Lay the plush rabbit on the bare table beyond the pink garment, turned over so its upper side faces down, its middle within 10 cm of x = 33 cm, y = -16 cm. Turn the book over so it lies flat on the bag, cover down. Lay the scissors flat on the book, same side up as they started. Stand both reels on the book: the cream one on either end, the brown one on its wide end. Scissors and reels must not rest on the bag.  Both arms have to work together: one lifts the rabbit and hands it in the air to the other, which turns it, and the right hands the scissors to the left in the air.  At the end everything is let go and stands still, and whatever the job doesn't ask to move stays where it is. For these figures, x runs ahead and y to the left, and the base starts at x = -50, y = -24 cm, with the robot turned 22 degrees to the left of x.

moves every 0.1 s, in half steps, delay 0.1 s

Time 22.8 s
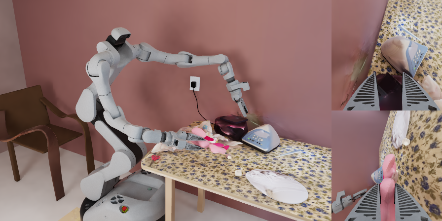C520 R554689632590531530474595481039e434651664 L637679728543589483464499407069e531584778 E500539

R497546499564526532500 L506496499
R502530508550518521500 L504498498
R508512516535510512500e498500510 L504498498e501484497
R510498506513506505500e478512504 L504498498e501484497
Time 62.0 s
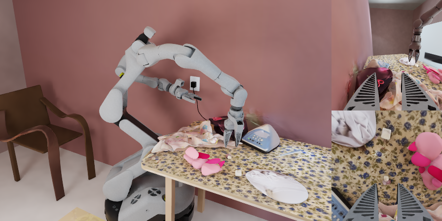C520 R594694639499599517401501489053e521569622 L557663753573518434433501426066e417617831 E500539

R500568532482482497500
R496574526498488500500
R493572514512496505500
R492566502518500507500
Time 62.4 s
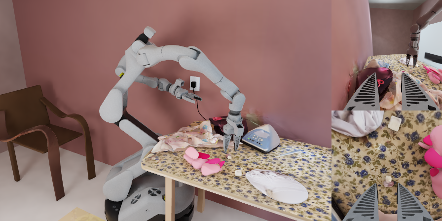C520 R596706645499599512402501480053e526573626 L557663753573518434433501425066e417617831 E500539

R488560505520500507500
R490544503514500503500
R488532501508500504500
R496514504504502502495
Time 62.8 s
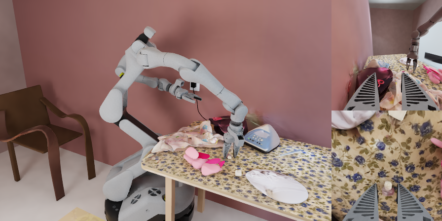C520 R595716645495597523402500479053e527588628 L557663753573518435433501425066e417617831 E500539

R498506504502502500495
R500500504502502500492
R502498502500502500492
R502498502500502500492
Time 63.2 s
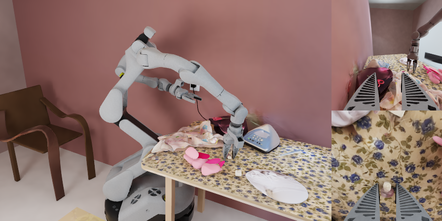C520 R594717645495597524402500479043e527590628 L557663753573518435433501425066e417617831 E500539

R502498502500500500492
R502498500500500500492
R502500500500500500492
R500500500500500500492
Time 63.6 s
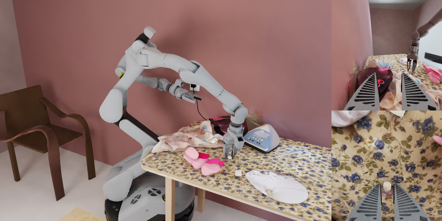C520 R595717645495597524402500480034e527590628 L557663753573518435433501425066e417617831 E500539

R498500500500500500495
R498502500500500500506
R502486496496500498500
R502470496490500497500
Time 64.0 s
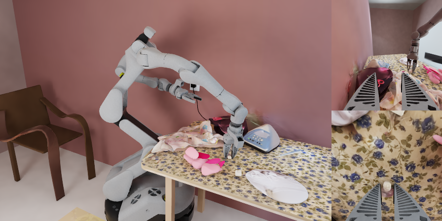C520 R594717646495597524402500480034e527588628 L557663753573518435433501425066e417617831 E500539

R508444492480500495500
R510426491476500493500
R514432495480498493500
R514446497484498493500
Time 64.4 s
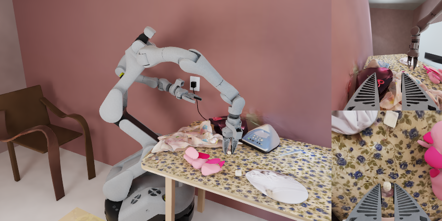C520 R594706645497600510402499480034e527573626 L557663753573518435433501425066e417617831 E500539

R510472495492498496500
R508488496
R502498496
hold
